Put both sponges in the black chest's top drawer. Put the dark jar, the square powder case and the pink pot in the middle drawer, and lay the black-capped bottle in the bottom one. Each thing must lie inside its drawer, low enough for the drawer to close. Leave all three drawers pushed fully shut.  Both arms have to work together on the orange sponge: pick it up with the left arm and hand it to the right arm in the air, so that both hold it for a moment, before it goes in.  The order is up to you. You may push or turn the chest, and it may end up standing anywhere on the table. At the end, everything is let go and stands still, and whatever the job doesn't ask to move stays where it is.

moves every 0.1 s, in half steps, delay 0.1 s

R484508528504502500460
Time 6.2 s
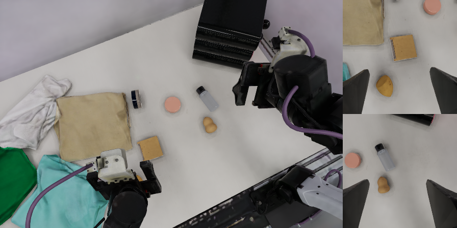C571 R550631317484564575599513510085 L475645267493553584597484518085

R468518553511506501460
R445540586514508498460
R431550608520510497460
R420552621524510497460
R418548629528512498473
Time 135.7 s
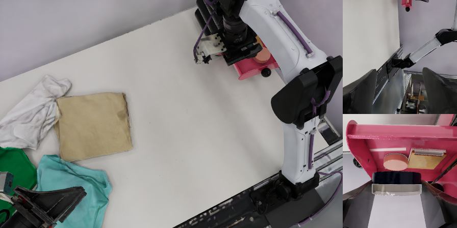C571 R557648356527596508464502593064 L448632252556525579528405511063

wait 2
R504516505503500504490
R510530512506500505490
R509552509
R503552508507498504490
R494532508511498505490
R489516508512496506490
R490506506512498506490
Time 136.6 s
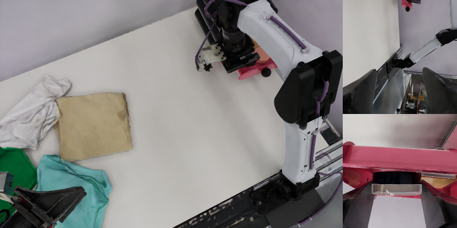C571 R560661355529596504465507594064 L448632252556525579528405511063

R495502502511498505490
R495494502509498505490
R495488502509498505490
R493488501506498505514
R494488499506498505509
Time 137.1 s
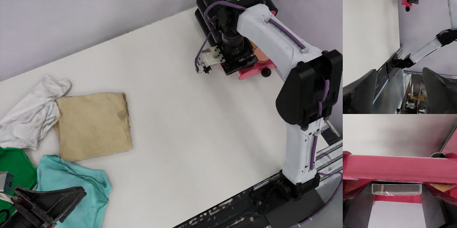C571 R559663355528596505465505594064 L448632252556525579528405511063

R494488499506498505507
R494488499506498505500
R495488497504498505500
R494492499
R496498500
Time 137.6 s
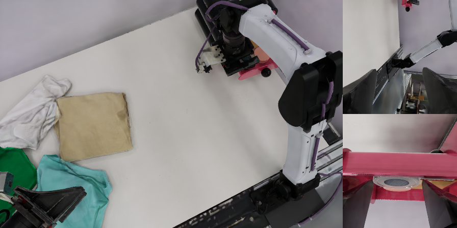C571 R559661356527596508465502594072 L448632252556525579528405511063

R496472494
R497440487496502500500
R498426490504516513483
R501424494514530525483
R511458483519548537488
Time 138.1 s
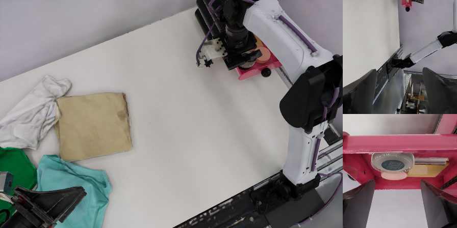C571 R558653357523597511466497594062 L448632252556525579528405511063

R516476481523560543500
R519492481525566547500
R512500490530568551500
R506506496532568552500
R504504500533568555500
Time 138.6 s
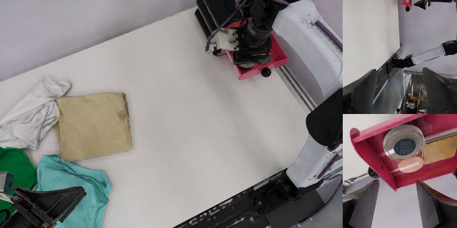C571 R564649350506598519499481598056 L448632252556525579528405511063

R504500506536568557500
R502498510536566557500
R500496509536564561500
R498494513535562563500
R501494512535558567500
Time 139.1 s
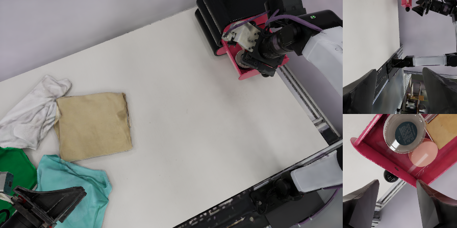C571 R568650345490593536541471586056 L448632252556525579528405511063

R503490513536554570500
R504488513537550573500
R503484515537548573500
R502480519539548574500
R501478521540546572500
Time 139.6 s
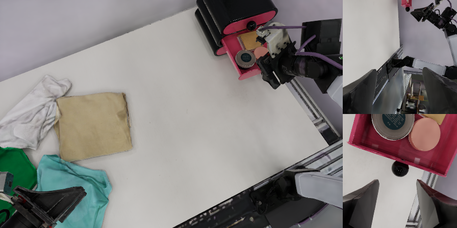C571 R574652339475578557576479562056 L448632252556525579528405511063

R504484522539544569500
R507488526539540565500
R503524529528528546500
R497560528515514528500
R492544529510504516500
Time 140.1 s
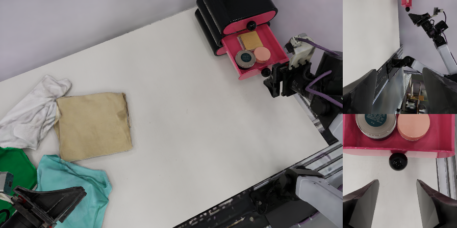C571 R577657336471559575593497538056 L448632252556525579528405511063

R494520533509502509500
R496490534512502508500
R495484531512502508500
R496490525507502508500
R496494521505502507500
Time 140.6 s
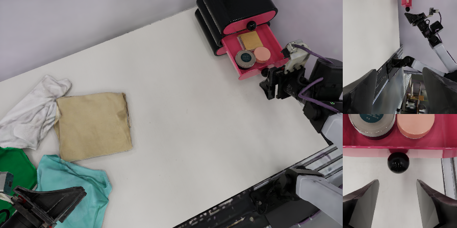C571 R576662338470557577593499537056 L448632252556525579528405511063

R498496517504502506500
R498496513
R500494509
R502494505
R501496503
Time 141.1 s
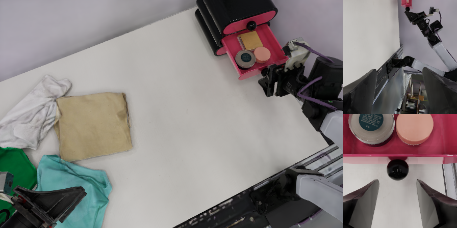C571 R576662340469555578593502536056 L448632252556525579528405511063

hold
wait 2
R493496523501502498500
R486494545503506499500
R477492567505506498500
R470486581510506498500
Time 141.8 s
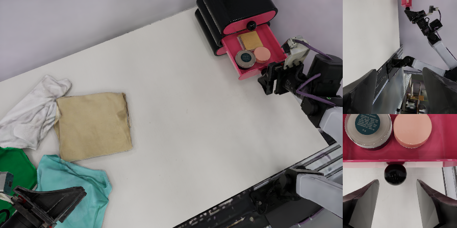C571 R575663343470556577594503535056 L448632252556525579528405511063

R464480596515504501500
R463478611519504503500
R460476621521504504500
R459476623521504502500
R460476612520504501500
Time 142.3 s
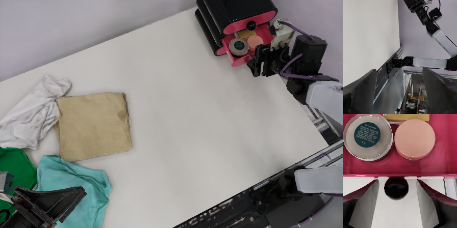C571 R568665360468553579593504535056 L448632252556525579528405511063

R464476601520504501500
R474478577515504501500
R481478560512504499500
R484478548510504498500
R483480543508502497500
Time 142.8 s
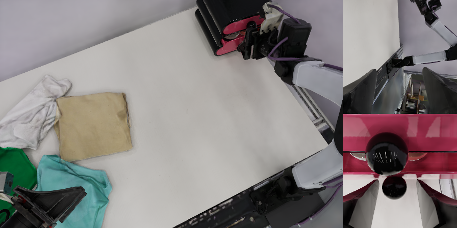C571 R563664375468548581593503535056 L448632252556525579528405511063

R484484530505502498500
R488486519
R490488511
R492490507
R492490507
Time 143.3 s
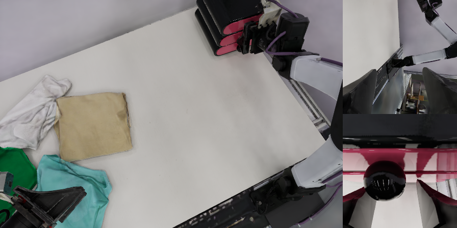C571 R562663379468547582594502535056 L448632252556525579528405511063

R490492506
R491494504
R494496504
R495496502
R496496503
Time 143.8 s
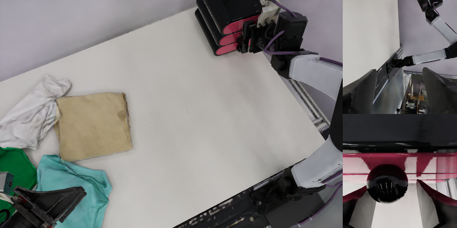C571 R562663379469547583594501534056 L448632252556525579528405511063

R496496503
R496496503
R496496503
R498496504
R499496502
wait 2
R506496480
R514494460504498502500
R521484428508498502500
R530474398512498504500
R531464395512498504500
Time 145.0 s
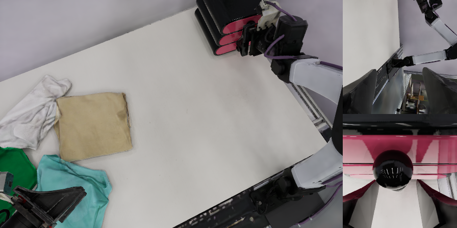C571 R561663375469546583594501535056 L448632252556525579528405511063

R533460409513500505500
R530480441508500502500
R523506460
R518522473
R517528475491502500500
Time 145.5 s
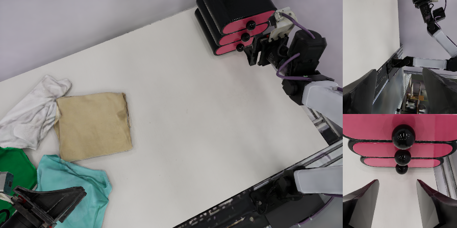C571 R564653365466536587593500536056 L448632252556525579528405511063

R517530475492502498500
R517530475492502498500
R515524479494502499500
R509510487
R503496495
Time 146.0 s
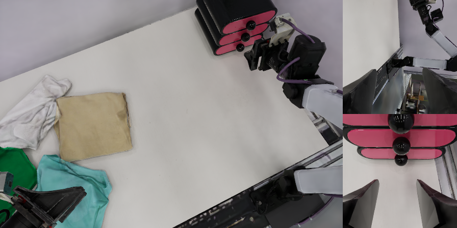C571 R566658362467540586594501535056 L448632252556525579528405511063

R501494498
hold
hold
R501506498
R501504498
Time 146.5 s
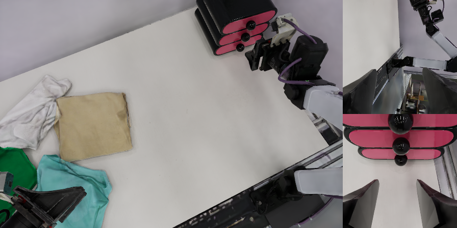C571 R566656362467539586594501535056 L448632252556525579528405511063

R501504498
R500504500
R500504500
hold
R500504500
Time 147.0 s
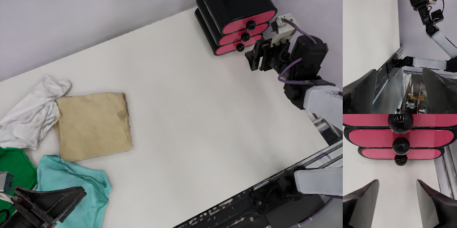C571 R566656362467539586594501535056 L448632252556525579528405511063

hold
hold
hold
hold
hold
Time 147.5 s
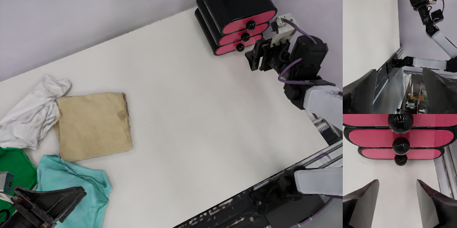C571 R566656362467539586594501535056 L448632252556525579528405511063

hold
hold
hold
hold
hold
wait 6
done
